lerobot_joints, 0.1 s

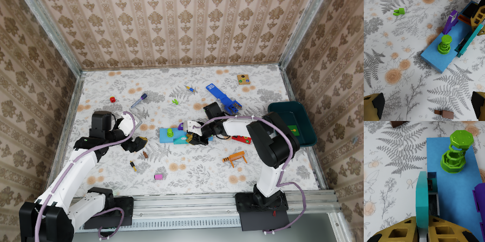R joints 26 106 50 -6 -44 -51, 275 -27 46, -2 77 -64, 100 2 -1, 8. L joints -13 59 37 -27 27 28, 263 179 151, 49 -56 -67, -75 -67 0, 84. Camera -138 -9 939, 49 1 -87, -3 -100 -2
{"right_j1.pos": 26.1, "right_j2.pos": 105.6, "right_j3.pos": 50.5, "right_j4.pos": -6.0, "right_j5.pos": -43.9, "right_j6.pos": -50.6, "right_grip.pos": 9, "left_j1.pos": -13.1, "left_j2.pos": 59.0, "left_j3.pos": 37.3, "left_j4.pos": -26.7, "left_j5.pos": 27.5, "left_j6.pos": 28.0, "left_grip.pos": 91}

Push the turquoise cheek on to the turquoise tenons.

{"right_j1.pos": 25.6, "right_j2.pos": 106.2, "right_j3.pos": 51.3, "right_j4.pos": -5.6, "right_j5.pos": -43.5, "right_j6.pos": -50.8, "right_grip.pos": 5, "left_j1.pos": -13.1, "left_j2.pos": 59.0, "left_j3.pos": 37.3, "left_j4.pos": -26.7, "left_j5.pos": 27.5, "left_j6.pos": 28.0, "left_grip.pos": 90}
